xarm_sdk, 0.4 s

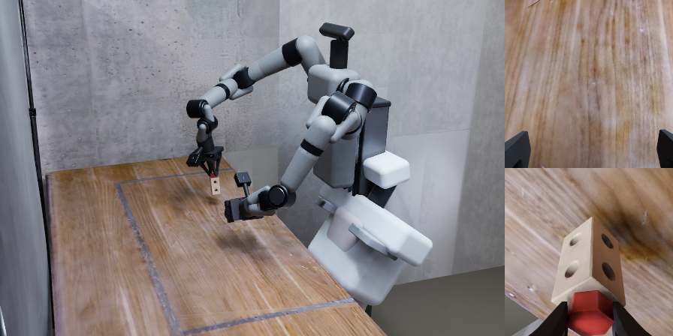R 399 -125 116, -21 3 -98, 66 -74 -16, 23. L 406 159 83, 8 -85 -53, -100 -6 -6, 69. Camera 927 1693 824, -33 -88 -34, -94 35 0
right.set_servo_cartesian([398.6, -125.5, 115.9, -170.7, 7.6, 42.9])
right.set_gripper_position(218)
left.set_servo_cartesian([406.2, 159.0, 83.5, -173.9, -57.9, -91.6])
left.set_gripper_position(655)

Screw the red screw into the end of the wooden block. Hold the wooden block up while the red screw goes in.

right.set_servo_cartesian([401.1, -140.0, 101.1, -177.6, 12.6, 39.7])
right.set_gripper_position(0)
left.set_servo_cartesian([405.7, 158.7, 83.7, -173.8, -58.0, -91.8])
left.set_gripper_position(663)
